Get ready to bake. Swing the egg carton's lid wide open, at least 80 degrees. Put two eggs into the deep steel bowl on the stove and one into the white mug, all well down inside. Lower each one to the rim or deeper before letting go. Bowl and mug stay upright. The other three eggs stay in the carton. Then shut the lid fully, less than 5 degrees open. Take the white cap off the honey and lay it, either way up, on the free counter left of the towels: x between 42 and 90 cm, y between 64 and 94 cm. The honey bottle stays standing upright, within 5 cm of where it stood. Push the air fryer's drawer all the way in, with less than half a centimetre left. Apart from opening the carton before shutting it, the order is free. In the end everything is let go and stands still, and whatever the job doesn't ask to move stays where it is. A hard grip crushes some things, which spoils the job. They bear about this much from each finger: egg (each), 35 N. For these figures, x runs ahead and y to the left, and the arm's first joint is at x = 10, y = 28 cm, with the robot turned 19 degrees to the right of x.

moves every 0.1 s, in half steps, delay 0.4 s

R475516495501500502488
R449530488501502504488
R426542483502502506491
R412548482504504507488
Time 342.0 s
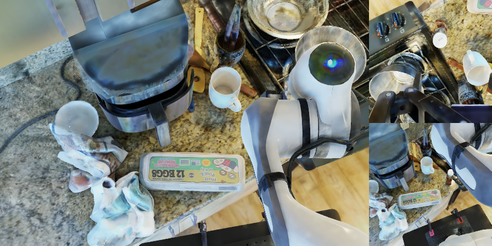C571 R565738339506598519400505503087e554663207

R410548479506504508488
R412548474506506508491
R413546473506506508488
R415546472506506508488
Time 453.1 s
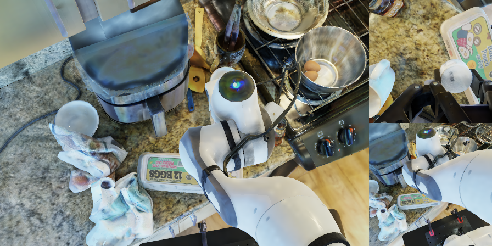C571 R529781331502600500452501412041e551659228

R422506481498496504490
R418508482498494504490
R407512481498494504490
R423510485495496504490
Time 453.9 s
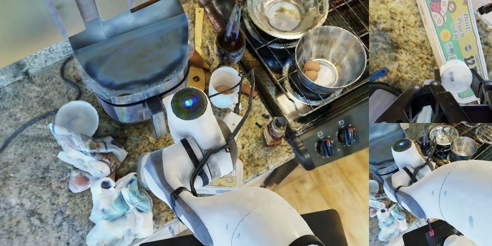C571 R507782324502600502459502409041e550659229

R411508490494494505490
R409510490494494505490
R399510487494494505490
R414510490495496504490
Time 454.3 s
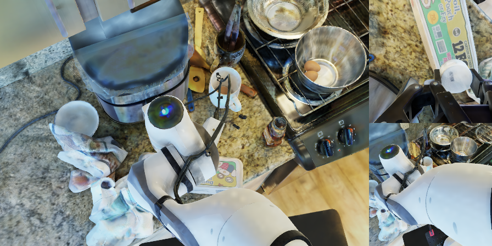C571 R497783321502600502463503407041e548659231

R410510488494494502490
R407510488494494502490
R399510487494492502490
R416510492494494502490
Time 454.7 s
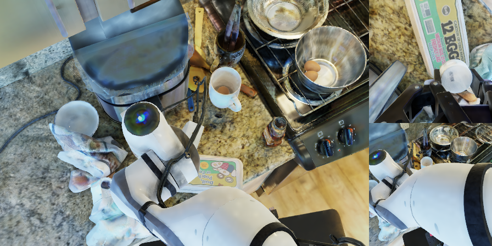C571 R485784318501600502467502406041e545659234

R414512493496494501490
R411512493496494501490
R400514489496492501490
R417512493496494501490
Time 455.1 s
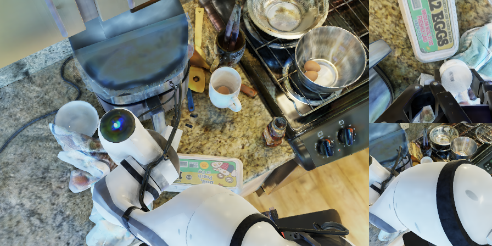C571 R473785315501600502470502405041e542659239

R414512493496494501490
R411514493496492498490
R400514489496492498490
R417512491494494499490
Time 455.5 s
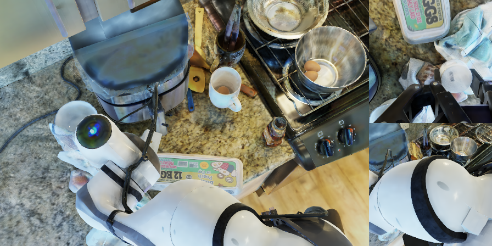C571 R462786312500600501474501403041e538660243

R416514489494494499490
R414514490494492499490
R405514488496492498490
R420512491495494497490
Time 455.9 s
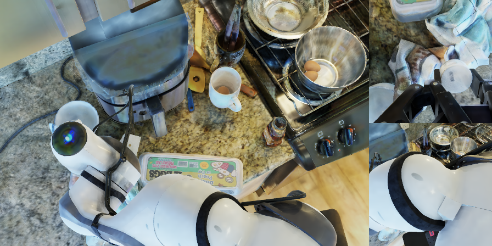C571 R450787309500600502478502402041e533661249

R417516488495494497490
R417518488493494495490
R409522484493492495490
R427518490492494494490
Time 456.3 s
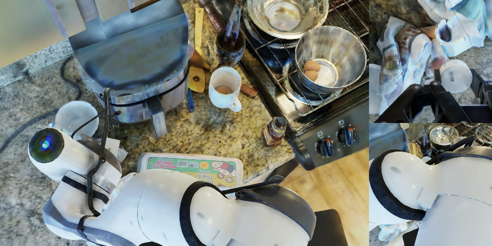C571 R439789307498600502482502402041e528664254

R427530490492496494490
R428542492494496492490
R421552490495496494490
R423568488495498494490
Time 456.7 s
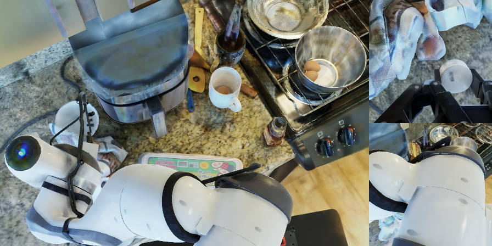C571 R427790304497600502486502401041e523667259

R427578490495500494490
R434584495495502494490
R438590500495502494490
R440594503
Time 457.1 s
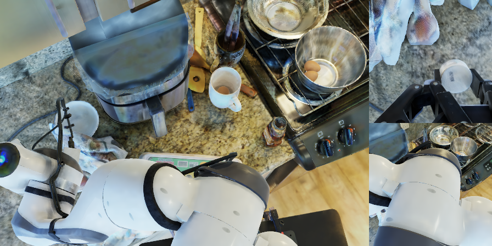C571 R415796300497600502490501401041e515673265

R444588505
R458588509
R472588513
R481574515
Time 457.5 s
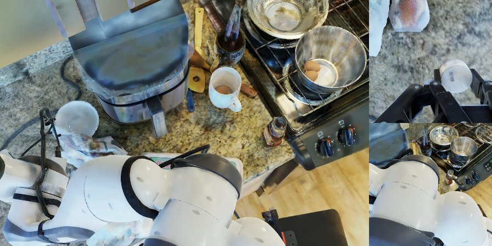C571 R408805297499600500490500400041e507680269

R488560517
R491538515
R493522514
R493512514
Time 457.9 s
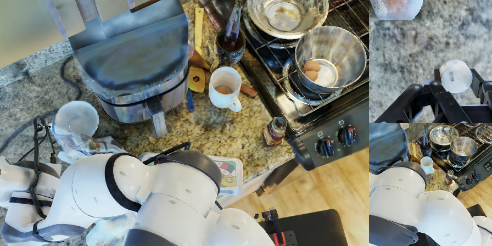C571 R403818296500600499490499400041e500688273

R495510512
R497512513502502499521
R499512511500502497521
R499512506500500497521
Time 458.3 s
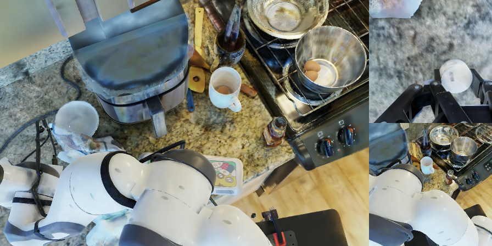C571 R402822297500600499490499401041e498691275

R500508503499500498511
R500486500
R503466500
R504434499
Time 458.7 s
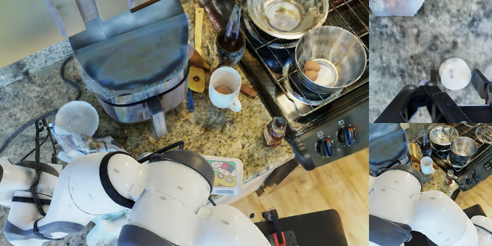C571 R402823298500600499489499401055e498692275

R509406495
R514380491499500498508
R518364488497500497508
R524358488497498497511
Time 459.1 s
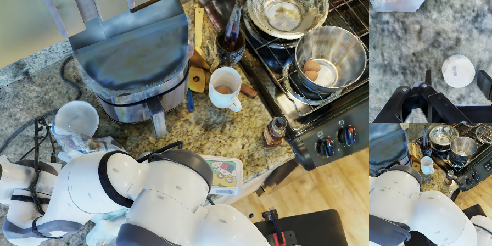C571 R400822299499600500489500401062e497692275

R525360487495498497500
R525400487495496497500
R525440487493496498500
R523476487493496498500
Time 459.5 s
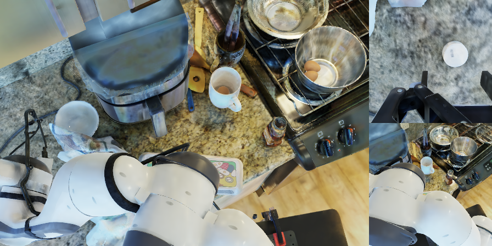C571 R398808300499600502488502401071e501687272

R523494487492496496500
R523498487492496496500
R521498485493496498500
R517496489494496499500
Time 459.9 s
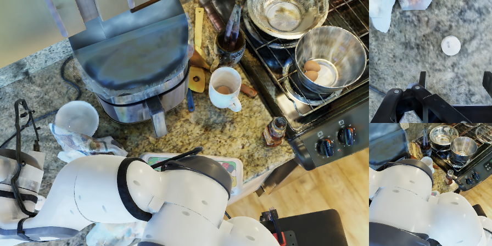C571 R399794300499600503487503401075e505681268

R514494491
R511492494
R507492496
R506492498
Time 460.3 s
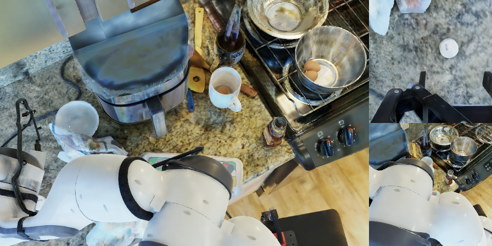C571 R400794299500600500488500401075e506681269

R503496500
hold
hold
hold
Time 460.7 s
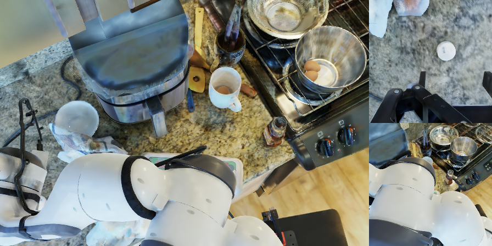C571 R401793298500600499489499401075e506680269

hold
hold
hold
hold
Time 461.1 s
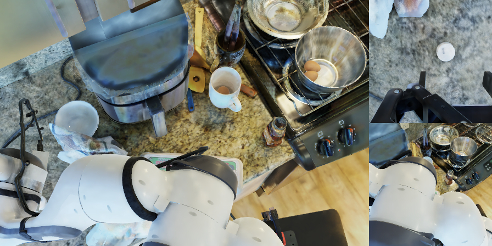C571 R402793298500600500489500401075e507679268

hold
hold
hold
hold
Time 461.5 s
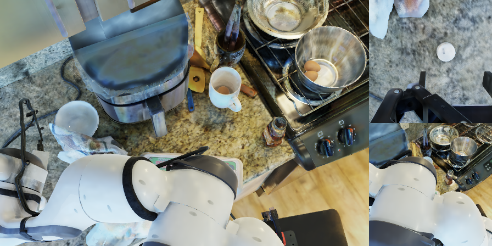C571 R402793298500600500489500401075e507679268

hold
hold
hold
R497502500
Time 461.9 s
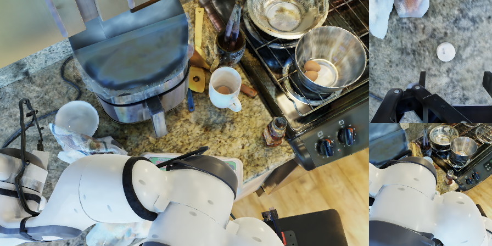C571 R402793298500600500489500401075e507679268

R496502498
R496502498
R496502498
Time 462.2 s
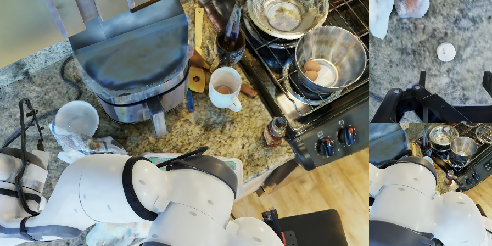C571 R402793298500600500489500401075e507680268

R496500498
R494500499
R496500501
R496500501
R496500501
done
